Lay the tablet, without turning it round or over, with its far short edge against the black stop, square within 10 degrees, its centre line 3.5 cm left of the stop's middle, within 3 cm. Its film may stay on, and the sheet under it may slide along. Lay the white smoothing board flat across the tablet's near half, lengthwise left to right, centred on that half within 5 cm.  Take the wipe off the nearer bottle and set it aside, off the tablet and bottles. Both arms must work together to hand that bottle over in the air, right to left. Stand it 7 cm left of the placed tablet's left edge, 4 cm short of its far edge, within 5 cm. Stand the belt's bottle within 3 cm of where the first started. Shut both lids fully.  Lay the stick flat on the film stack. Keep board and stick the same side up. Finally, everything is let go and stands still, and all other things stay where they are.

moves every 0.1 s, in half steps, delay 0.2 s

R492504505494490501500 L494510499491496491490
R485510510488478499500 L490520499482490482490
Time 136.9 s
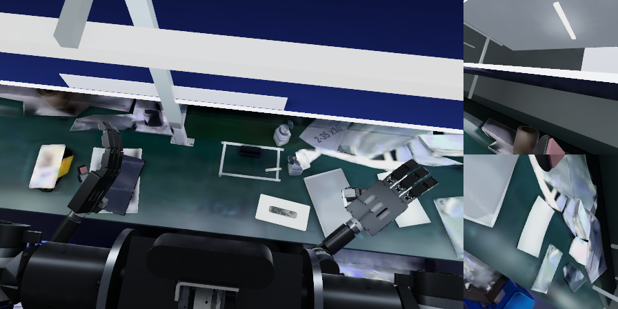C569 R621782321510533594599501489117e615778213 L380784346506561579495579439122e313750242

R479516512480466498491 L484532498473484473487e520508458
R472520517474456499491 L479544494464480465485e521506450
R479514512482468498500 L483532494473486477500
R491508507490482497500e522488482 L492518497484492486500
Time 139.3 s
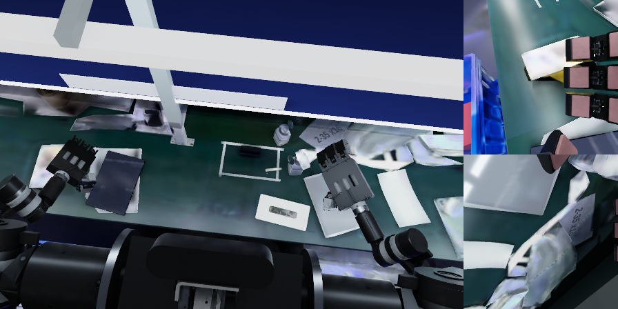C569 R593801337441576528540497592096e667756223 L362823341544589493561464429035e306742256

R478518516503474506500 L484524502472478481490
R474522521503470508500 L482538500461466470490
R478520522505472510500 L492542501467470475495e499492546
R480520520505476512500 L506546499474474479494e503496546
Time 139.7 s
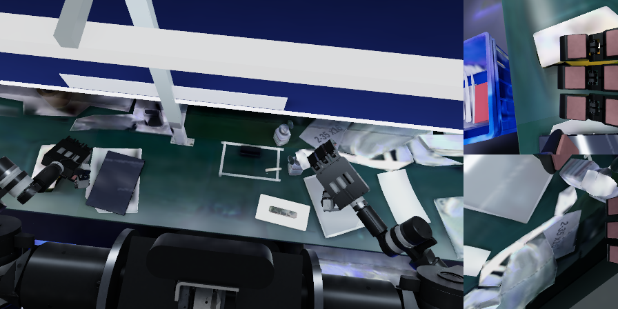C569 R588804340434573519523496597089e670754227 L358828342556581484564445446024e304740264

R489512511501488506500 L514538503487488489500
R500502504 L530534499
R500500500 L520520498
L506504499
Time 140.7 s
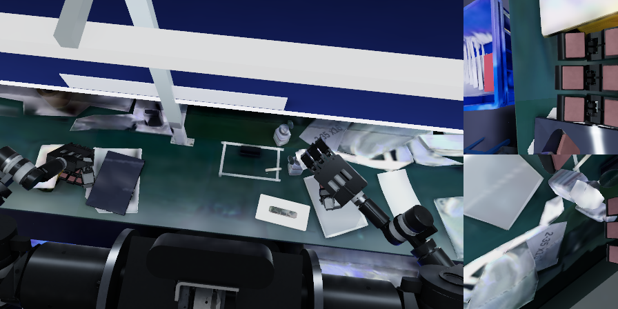C569 R584807343428568511510495599089e670755232 L362839341568571482562430464018e307742272

L504532498
L502518498
L500504498
hold
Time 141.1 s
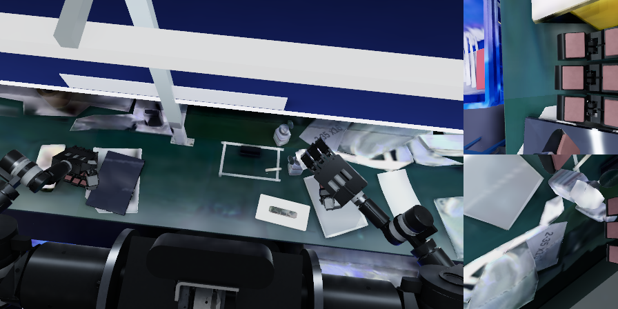C569 R584807343428568511510495599089e670755232 L363846341568571482563430465018e310745272

hold
L500502500
L500504500
hold
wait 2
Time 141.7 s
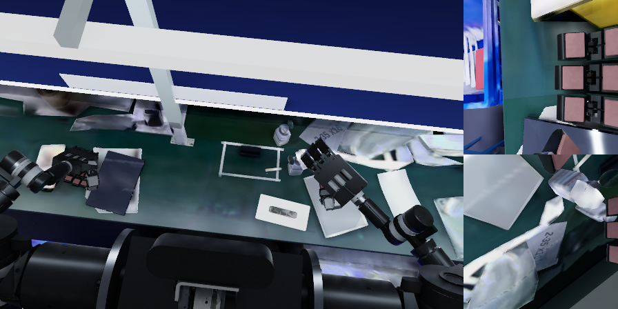C569 R584807343428568511510495599089e670755232 L363847341568571482563430465018e310746272

hold
L500502500
L500504500
hold
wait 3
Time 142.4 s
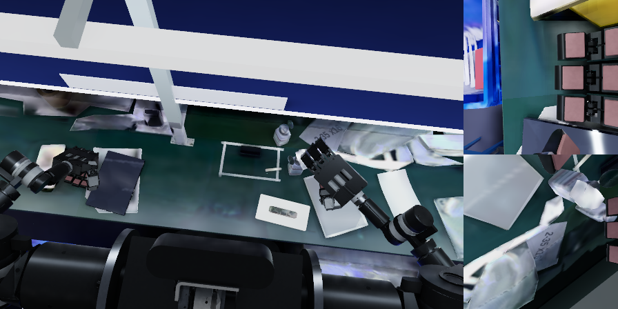C569 R584807343428568511510495599089e670755232 L363847341568571482563430465018e310746272

L500502500
L500504500
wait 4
L500504500
L500504500
hold
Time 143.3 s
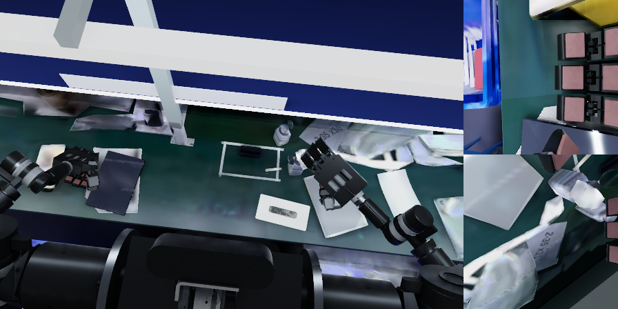C569 R584807343428568511510495599089e670755232 L363848341568571482563430465018e310746272

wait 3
L500504500
L500504500
hold
hold
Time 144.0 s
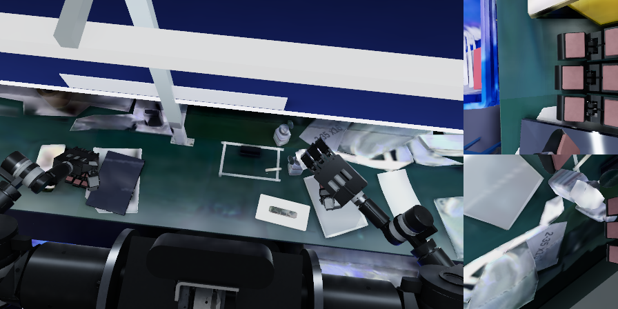C569 R584807343428568511510495599089e670755232 L363849341568571482563430465018e311746272

hold
hold
L500504500
L500506500
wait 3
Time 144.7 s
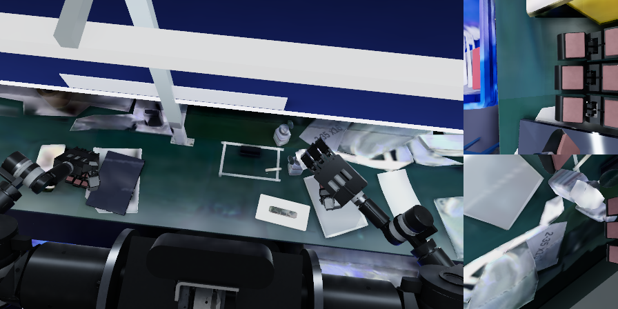C569 R584807343428568511510495599089e670755232 L363849341568571482563430465018e311747272

hold
L503496486
L503494474
L524498479500496500500
L547500489500494500500
L561500490500494500500
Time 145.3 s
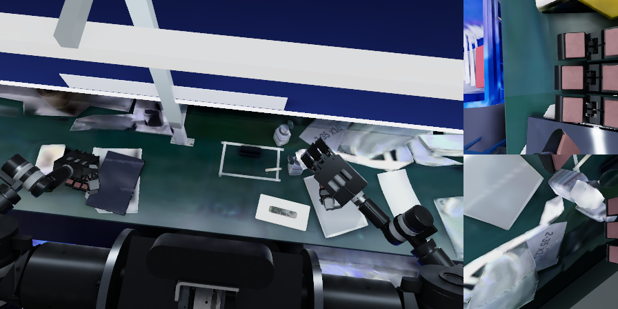C569 R584807343428568511510495599089e670755232 L365849338569571483563430466018e311747271

L565500489500492500500
L565500489500492500500
L565498489500490498500
L567498491500492498500
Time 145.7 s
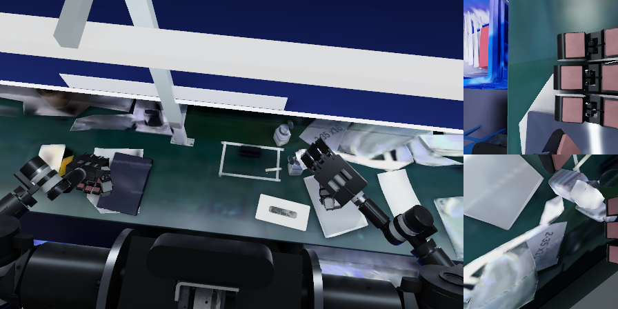C569 R584807343428568511510495599089e670755232 L377849335569571487566431470018e317753272

L566500493500492500500
L566500495500492500500
L568500495500492500500
L568500495500492498500
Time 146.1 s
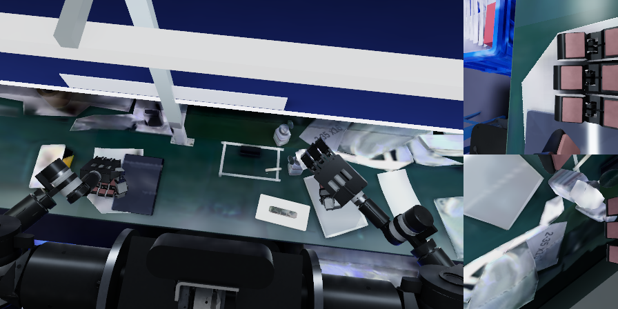C569 R584807343428568511510495599089e670755232 L393849333570571492568431475018e328762275

L568498495500492498500
L558498496502492500500
L550500497502494500500
L526500497
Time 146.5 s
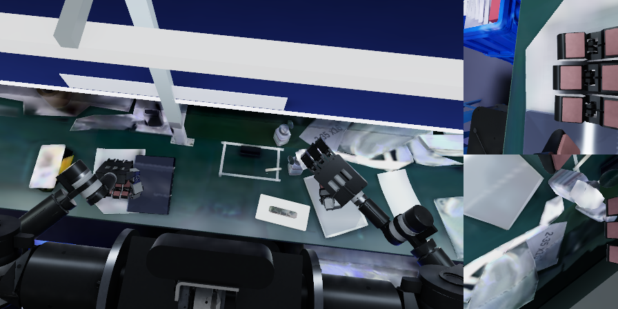C569 R584807343428568511510495599089e670755232 L405849332571571497569430480018e337767277

L506500499
L500502500
L498504500
hold
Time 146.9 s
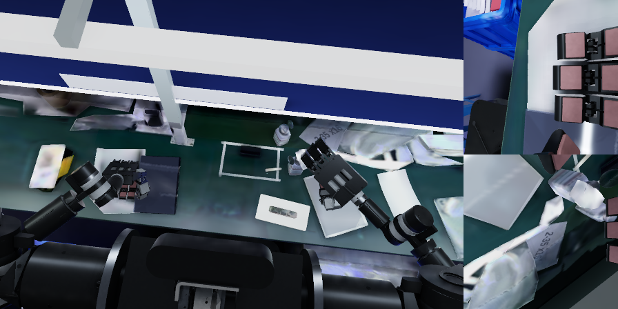C569 R584807343428568511510495599089e670755232 L410849332571571499569430481018e342770277

hold
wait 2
L501498506
L503496510
L529496509500498500500
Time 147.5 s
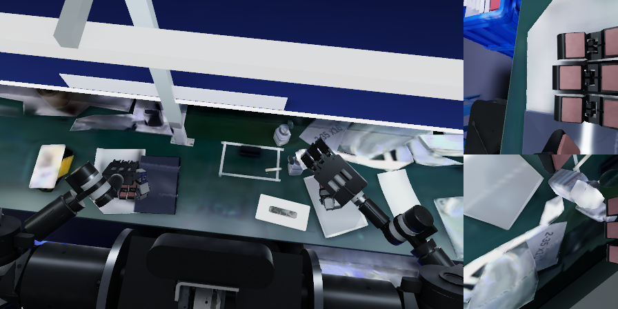C569 R584807343428568511510495599089e670755232 L410849332571571499569430481018e343770278

L555498506
L567500503
L567500503500498500500
L567498505
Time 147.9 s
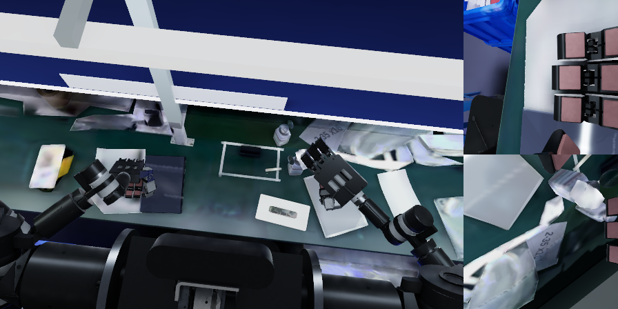C569 R584807343428568511510495599089e670755232 L417849334570571499570431481018e349772280

L569498505
L567500505
L567500505
L559498506
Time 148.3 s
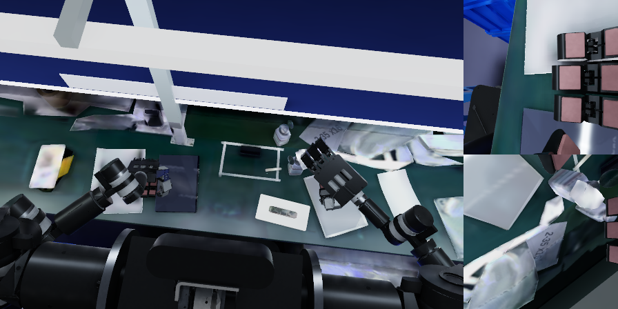C569 R584807343428568511510495599089e670755232 L432849334570571500570431482018e362775284

L549498505
L526498503
L508498501
L500502500
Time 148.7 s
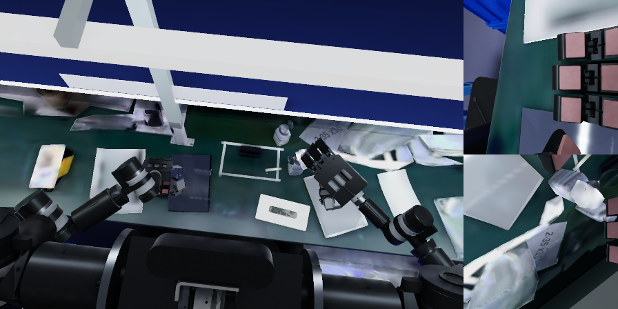C569 R584807343428568511510495599089e670755232 L443849335571571500570431482018e372776287

L498504500
hold
hold
hold
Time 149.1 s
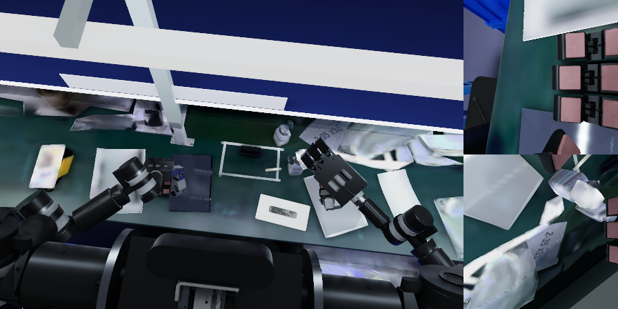C569 R584807343428568511510495599089e670755232 L443849336571571500570431482018e372776287

hold
L500502500
L500504500
hold
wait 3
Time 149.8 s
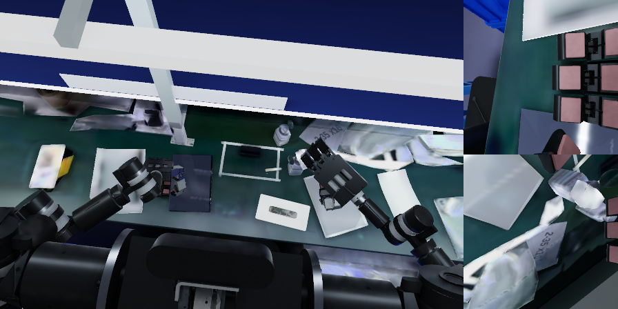C569 R584807343428568511510495599089e670755232 L443850336571571500570431482018e372776287

L489500495500498498500
L477498490
L506498499
L541500508
L559500510500504500500
L563498510
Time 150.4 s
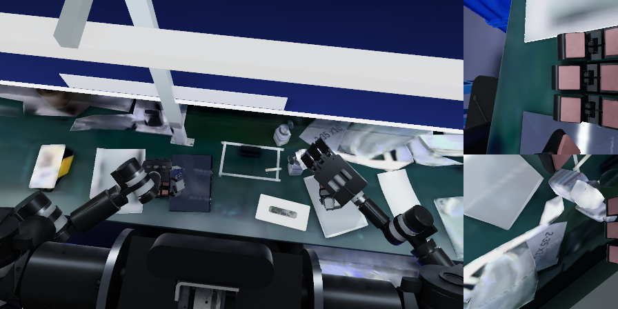C569 R584807343428568511510495599089e670755232 L445850335571570500569430483018e371776287

L500500500500500500500
L500500500
L490498499
L494500501
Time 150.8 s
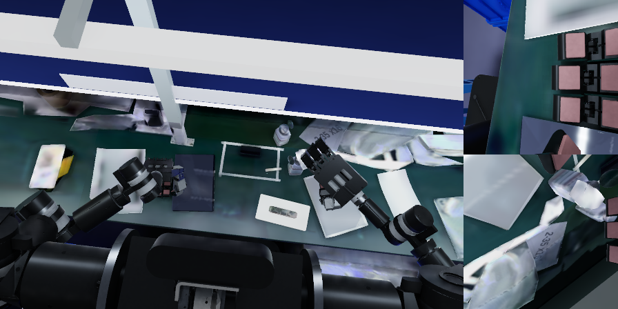C569 R584807343428568511510495599089e670755232 L443849335571571501570430483018e372776287

hold
hold
L511500505500502502500
L521500510500504502500
L537500510500506500500
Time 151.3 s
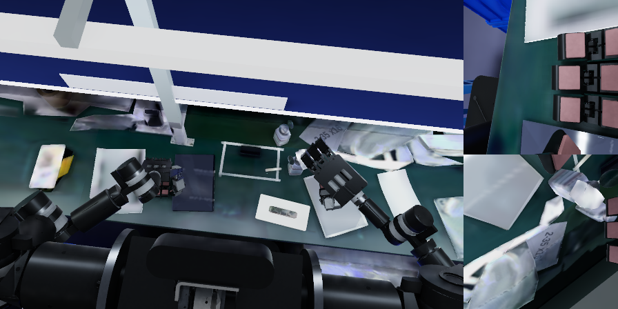C569 R584807343428568511510495599089e670755232 L443849335570571500570431482018e372776287

L549500511500508500500
L556500512500508500500
L500500500500500500500
L500500500500500500500
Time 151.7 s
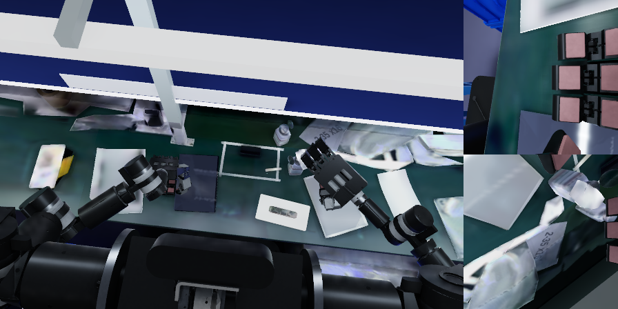C569 R584807343428568511510495599089e670755232 L450849337570571497569431480018e377775290

L513508505
L510500503
hold
hold
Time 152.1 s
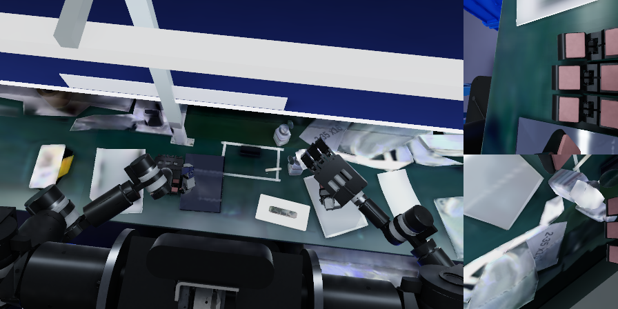C569 R584807343428568511510495599089e670755232 L451850338570571497569431479018e380775291

hold
L501498494
L503496490500502498500
L511496491
L517498494
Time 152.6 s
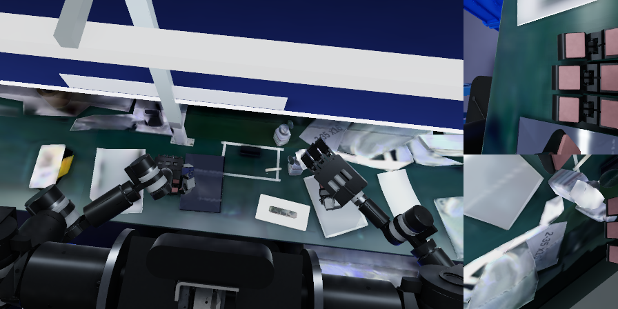C569 R584807343428568511510495599089e670755232 L452849337570571496569431479018e381775291

L528498495502496500500
L534500497502494500500e539504486
L536500496500496500500e541504486
L536500496498496498500
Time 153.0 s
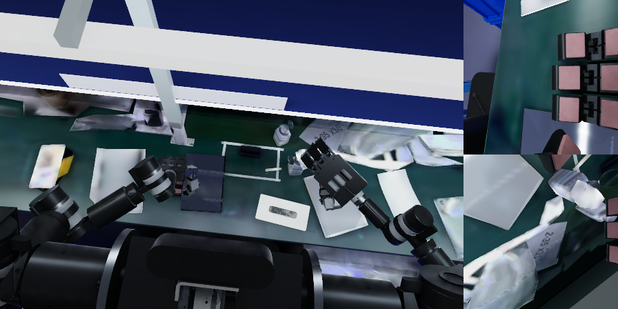C569 R584807343428568511510495599089e670755232 L456849336570571498569431479018e384775290

L538500498500496498500
L542498500
L544498501
L545500503
